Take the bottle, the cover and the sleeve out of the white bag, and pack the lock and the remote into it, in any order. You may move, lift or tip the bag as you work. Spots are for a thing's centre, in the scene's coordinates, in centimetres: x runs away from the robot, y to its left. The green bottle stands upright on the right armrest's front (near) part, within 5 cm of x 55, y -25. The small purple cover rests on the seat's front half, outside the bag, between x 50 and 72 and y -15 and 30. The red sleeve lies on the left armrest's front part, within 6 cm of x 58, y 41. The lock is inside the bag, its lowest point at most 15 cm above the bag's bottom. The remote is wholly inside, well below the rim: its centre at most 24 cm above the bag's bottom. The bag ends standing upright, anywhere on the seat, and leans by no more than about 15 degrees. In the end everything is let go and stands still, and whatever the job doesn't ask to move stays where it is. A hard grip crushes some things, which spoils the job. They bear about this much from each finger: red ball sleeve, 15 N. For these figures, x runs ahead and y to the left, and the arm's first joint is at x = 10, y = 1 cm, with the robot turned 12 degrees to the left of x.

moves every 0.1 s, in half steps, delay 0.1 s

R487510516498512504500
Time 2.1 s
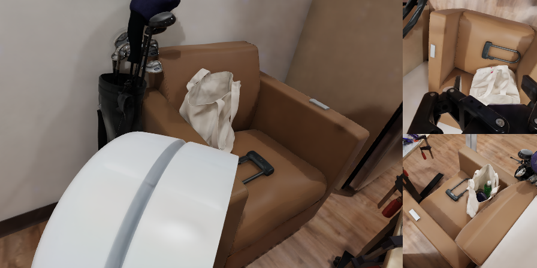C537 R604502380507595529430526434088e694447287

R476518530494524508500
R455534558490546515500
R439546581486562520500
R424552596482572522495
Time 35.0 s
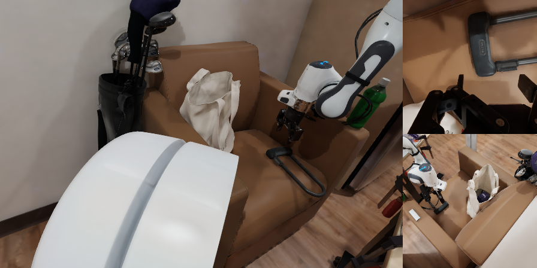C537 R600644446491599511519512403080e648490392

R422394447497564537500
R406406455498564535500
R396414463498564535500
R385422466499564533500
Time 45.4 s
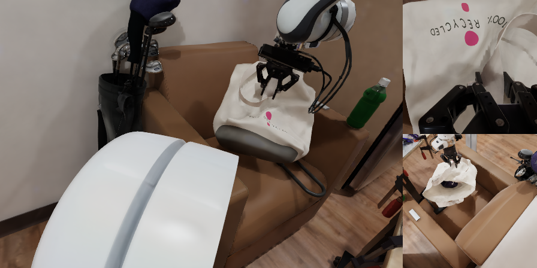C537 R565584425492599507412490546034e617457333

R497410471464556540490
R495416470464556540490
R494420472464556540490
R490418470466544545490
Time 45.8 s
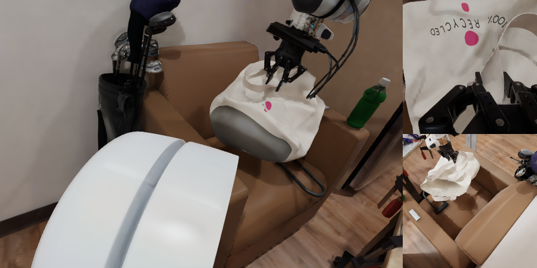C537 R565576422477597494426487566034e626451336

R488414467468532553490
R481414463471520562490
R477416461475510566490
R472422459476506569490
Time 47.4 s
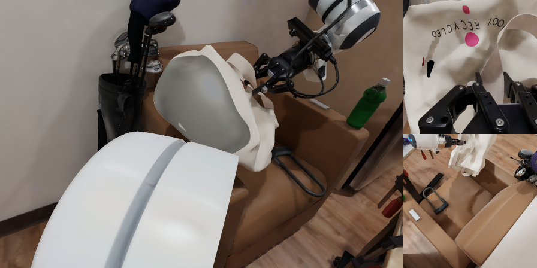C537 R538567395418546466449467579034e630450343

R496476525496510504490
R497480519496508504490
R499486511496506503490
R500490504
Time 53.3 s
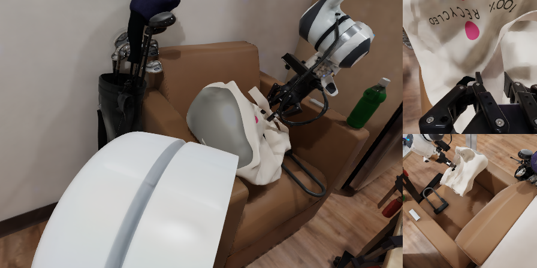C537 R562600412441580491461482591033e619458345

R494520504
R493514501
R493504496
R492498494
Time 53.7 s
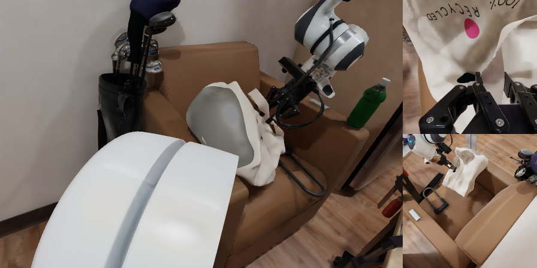C537 R562603413443582491461483590033e617461346

R493494492
R494492490
R496492491
R497492492
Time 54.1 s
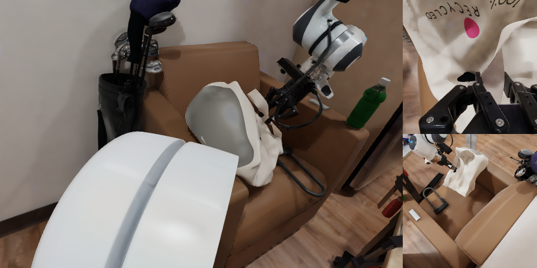C537 R562603413443582491461483590033e616461346

R497492492
R499492493
R499492493
R499492493
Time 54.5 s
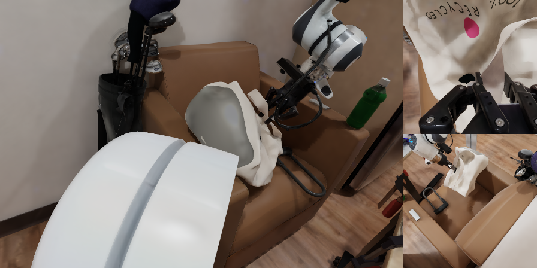C537 R562603413443582491461483590033e616461346

R499492493
R502492496
R503492499
R504494500
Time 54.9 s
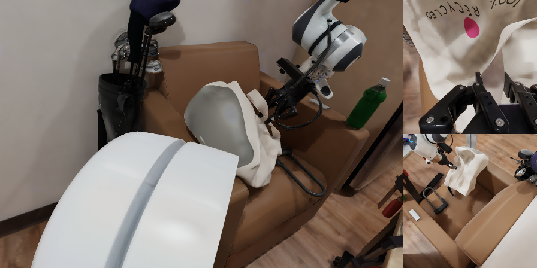C537 R561603412443581490460484590033e617461345

R505494503
R506496505
R506496505
R505498507
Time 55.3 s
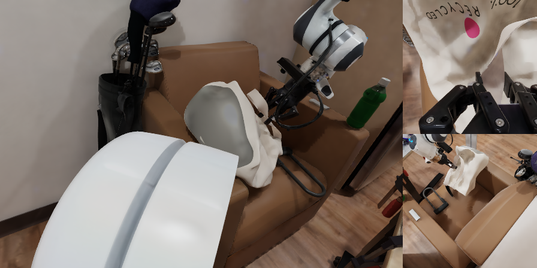C537 R561602411443581489461484590033e617460345

R505500507
R504500506
R502500505
hold
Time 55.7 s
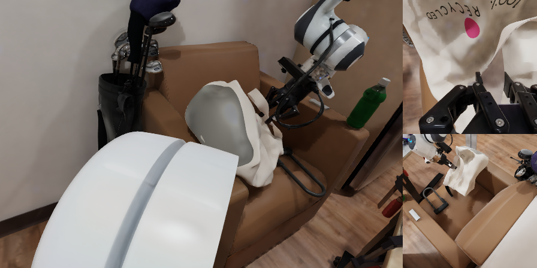C537 R562602412442581490461484591033e618460346

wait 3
R499504497
R498508495
R498512490
R497516487
R500516491
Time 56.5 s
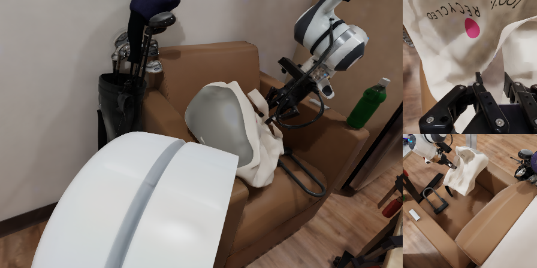C537 R561602411442581490461483590033e618460346

R499516493
R512512511496498500490
R527510531489496499490
R542506550483494498490
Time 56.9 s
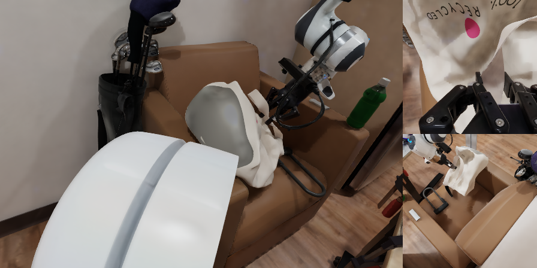C537 R562602411442580489460484590033e618460347

R549506567479494498490
R551508575477496497490
R549514576476494494490
R544522572476494494490
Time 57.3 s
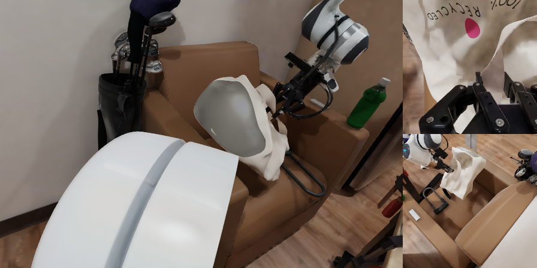C537 R570600421440577480457491590033e621462355

R541530570477492493490
R539534569475492492490
R542538568475492492490
R541542570475490492490
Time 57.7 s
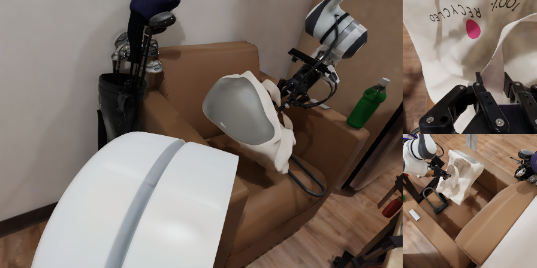C537 R577600430440574470454498589033e623468364

R545548574478490491490
R546554577478490491490
R546558577478488491490
R543562574476488490490
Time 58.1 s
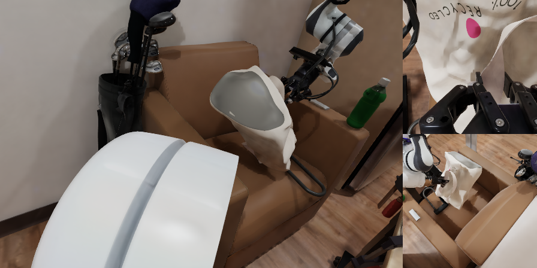C537 R583601440440569461450505587033e625477374

R543566575479486489490
R529564557484490487490
R517560538490492488490
R506558519496494487490
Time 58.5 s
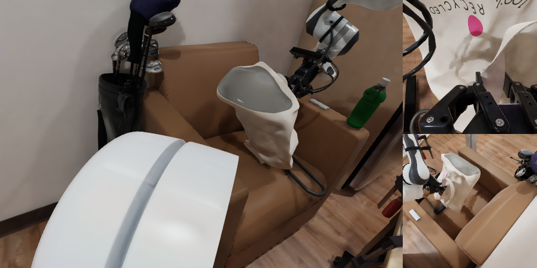C537 R588602449440565454447512584033e629487383

R501554507496494487490
R499550502496494487490
R502548501497496487490
R504544500498496490490
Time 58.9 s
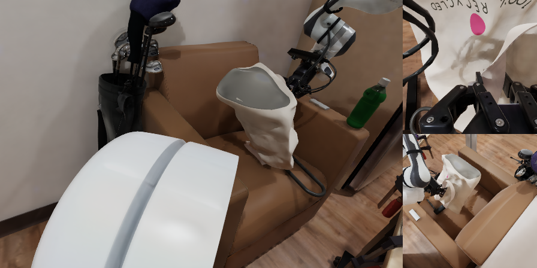C537 R588604449442566452447514583032e629490385

R506536501499496493490
R508530502501498494490
R507528504501498494490
R507528504501498494490
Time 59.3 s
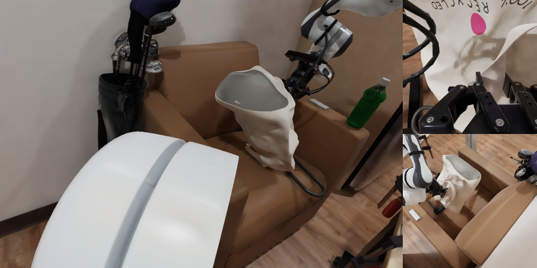C537 R587605449443566451446515583032e629491385

R508528502501498494490
R508526502
R509526500
R509526500
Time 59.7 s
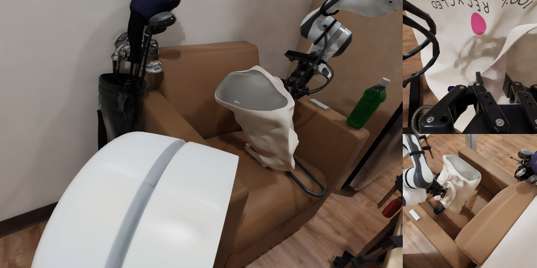C537 R587606450444567451446515583032e629491385

R509526500
R503510495
R498494490
R490480484
R484464478
R472452475
R465442471
R462436465
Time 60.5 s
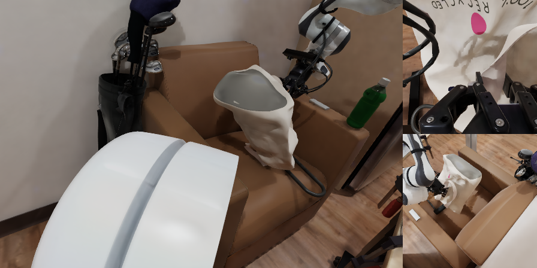C537 R584603449446568451444514582032e628490384

R463436459496504498490
R464436457496506498490
R464438455496506498490
R464438455496506498469
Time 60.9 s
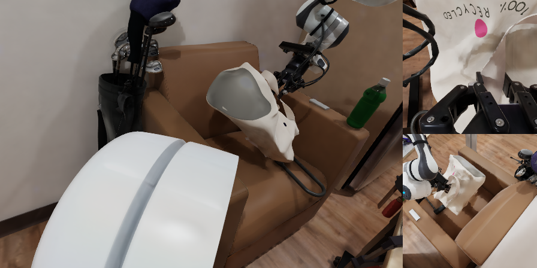C537 R578597448446569452444514582031e626486381

R465438453494504499470
R477450457494504499470
R488462462494504499490
R497472467494504499490
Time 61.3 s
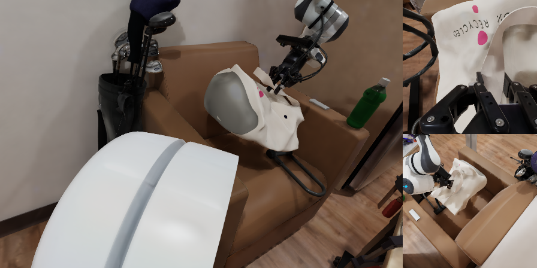C537 R574591446446569451444514582030e625482378

R499478470494504499490
R499480470494504499490
R498480472496504500490
R499480475
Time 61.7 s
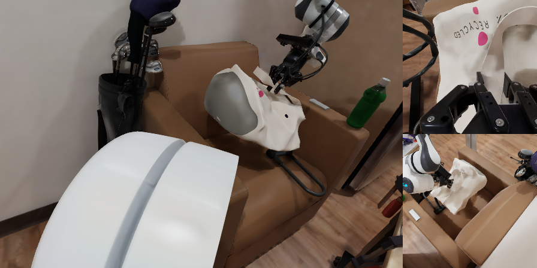C537 R574591444446568451445515582030e626480377

R499486479
R502492487
R503500495
R504506500
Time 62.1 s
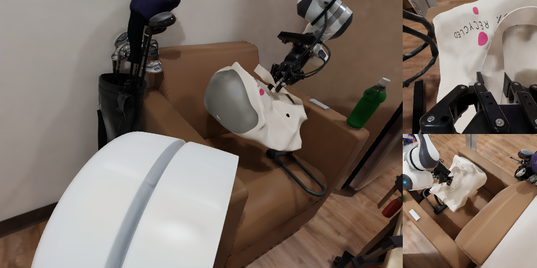C537 R573588441445567451446516582030e626478376

R503506504
R502506505
R499504506
R499502506
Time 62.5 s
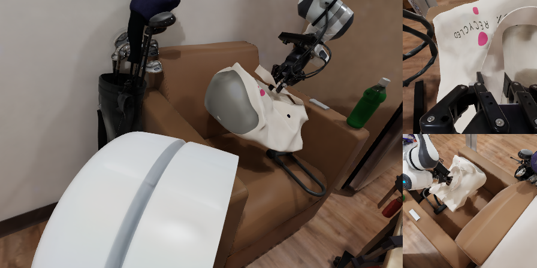C537 R574588441445568451446516583030e626477375

R498502504
R498502504
R498502504
R498502504
R498502504
R498504504
R499504502
R501506503
R502506501
R502504501
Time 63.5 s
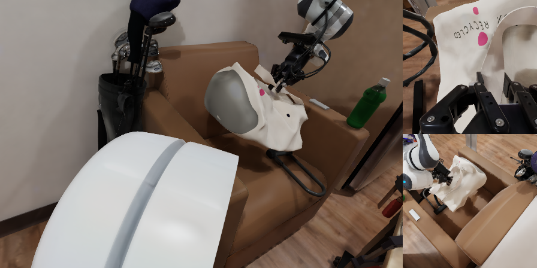C537 R574589442445568451446516583030e626478375

hold
hold
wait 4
R487490491488500510490
R472484484478500520490
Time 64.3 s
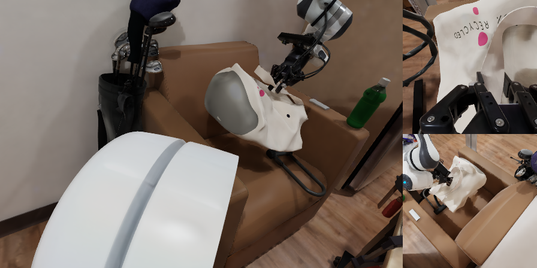C537 R574589442445568451446516582030e626479376

R461478480469502531490
R453476483465504538490
R451478486462506539490
R450476488462506539490
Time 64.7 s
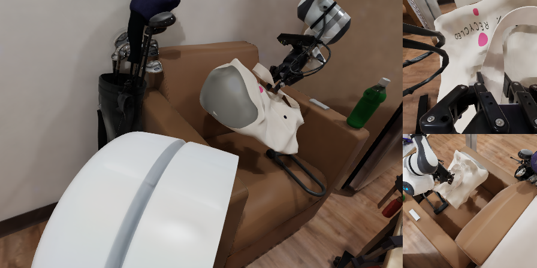C537 R569586437437551441443521579030e629483381

R450478488462504539490
R449480490462504539490
R453484492460504538490
R454488493460504538490
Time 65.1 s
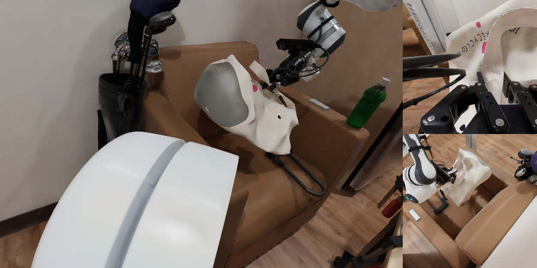C537 R563583434429527435439523576027e632492387

R459494497459506537474
R461496498459506537477
R463500497459504537479
R467504499459504537480
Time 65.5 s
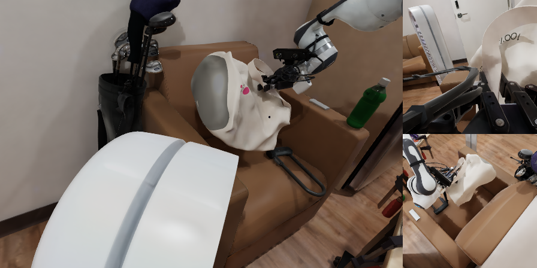C537 R558583431426502433436524572021e636505392

R470506503460502536480
R474506507463502533490
R478504509468502528490
R481502511471502526490
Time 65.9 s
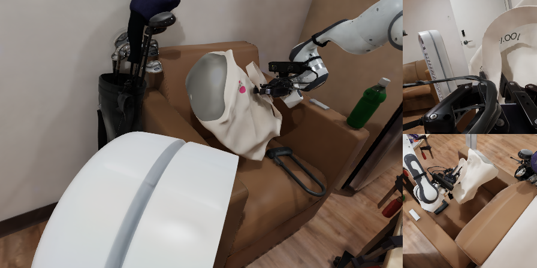C537 R555586429427480435432526569021e639519395

R482500509471502526490
R482500509471502526490
R487498509477502520490
R490498511484502514490
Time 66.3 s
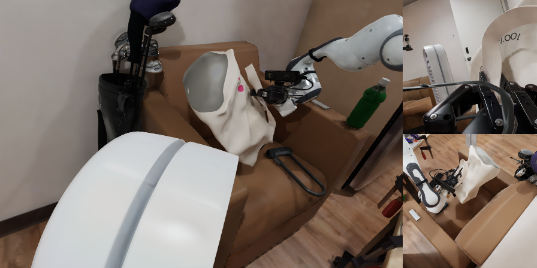C537 R553587429429465438430525566021e641531394

R494494512489500508490
R495488513491500504490
R495486513492500503490
R495486511492502503490
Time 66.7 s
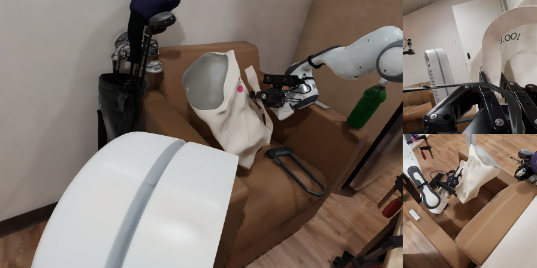C537 R553587429431462439429525566021e642537393

R496492507492502503490
R496498503495502502490
hold
hold
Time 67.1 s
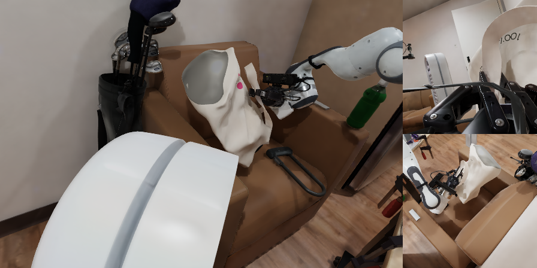C537 R552586430430460440429526565021e642538393

hold
hold
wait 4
R505492489500494500490
R511486479500488500490
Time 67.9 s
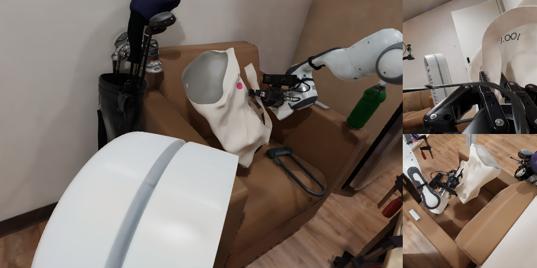C537 R552586430431459440429526565021e642538393

R514480469500484500490
R515480463504480497490
R512478459504480497490
R510474458503480499490
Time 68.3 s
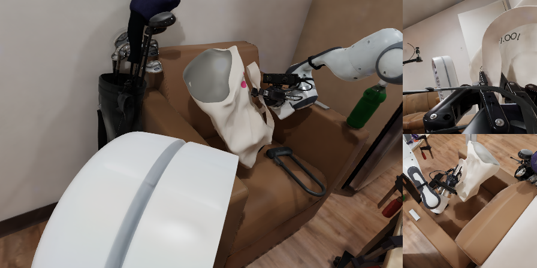C537 R555583427436457437424525560021e642538393

R507470456503480499490
R507468456502480501490
R503464459502482501490
R502462461501482503490
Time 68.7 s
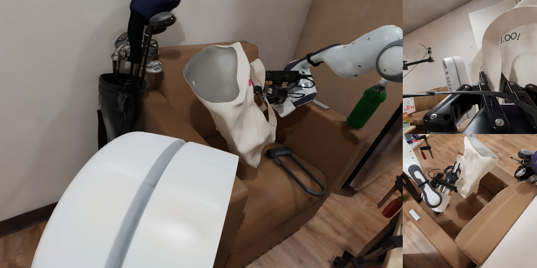C537 R556578422443455431418523553021e641536393

R498454463499486502490
R495448466498490504490
R490442466498492504490
R489438468498494504490
